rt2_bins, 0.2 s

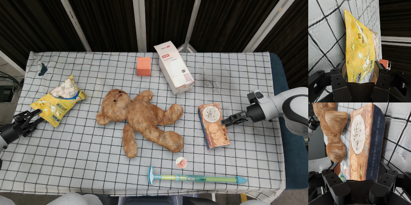R 407 -301 54, -28 81 -51, 16 -49 -86, 75. L 370 535 51, 76 -49 -43, 36 -22 91, 54. Camera 163 5 841, 37 2 -93, 8 -100 1

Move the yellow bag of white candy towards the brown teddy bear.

0 134 108 143 128 128 128 31 134 124 128 128 129 128 94
